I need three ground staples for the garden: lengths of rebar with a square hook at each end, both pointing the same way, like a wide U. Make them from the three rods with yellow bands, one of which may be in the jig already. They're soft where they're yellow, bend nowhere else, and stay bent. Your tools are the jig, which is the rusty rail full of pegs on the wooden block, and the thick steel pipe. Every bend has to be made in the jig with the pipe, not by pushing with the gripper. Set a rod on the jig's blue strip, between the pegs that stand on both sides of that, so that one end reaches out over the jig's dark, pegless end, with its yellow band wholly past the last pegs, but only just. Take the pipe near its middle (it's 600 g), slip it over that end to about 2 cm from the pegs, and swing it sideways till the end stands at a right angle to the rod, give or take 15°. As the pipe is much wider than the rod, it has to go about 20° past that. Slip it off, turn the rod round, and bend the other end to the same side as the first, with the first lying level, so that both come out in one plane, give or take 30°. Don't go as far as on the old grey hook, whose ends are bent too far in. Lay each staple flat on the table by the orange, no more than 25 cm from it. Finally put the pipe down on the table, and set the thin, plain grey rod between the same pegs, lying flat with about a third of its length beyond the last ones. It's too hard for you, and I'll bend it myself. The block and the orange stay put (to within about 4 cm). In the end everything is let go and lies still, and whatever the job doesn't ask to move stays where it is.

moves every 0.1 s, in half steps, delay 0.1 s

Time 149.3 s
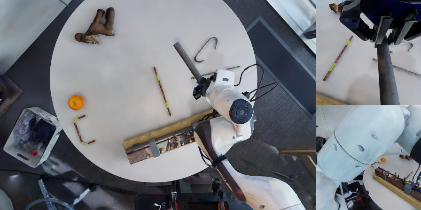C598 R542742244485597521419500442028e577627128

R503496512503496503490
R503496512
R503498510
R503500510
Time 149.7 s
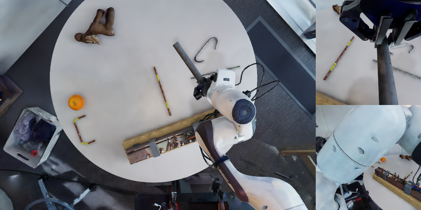C598 R542741244484596521420500440028e578628128

R503500510
R500500508
R500500508
R499500504
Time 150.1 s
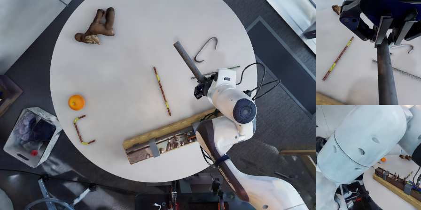C598 R543741246484596522421500439028e578628128

hold
R494504495
R494504493
R494504493
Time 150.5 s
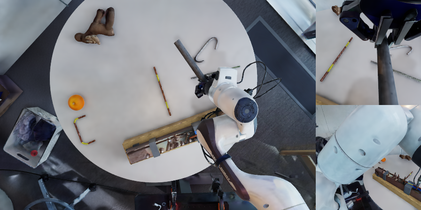C598 R543741247483596523420501440028e578629129

R488504510498508501490
R485506525501512502490
R488504545501520502490
R492504559501524502490
R499504567499528502490
R506504569498528501490
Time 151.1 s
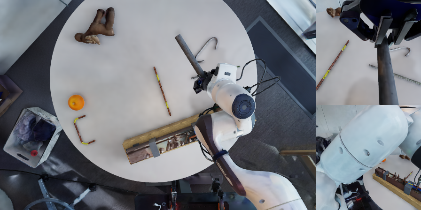C598 R542741253485595526416501446028e576632131

R518504568496534501490
R528502567496536501490
R538500564494540502490
R542498565494542500490
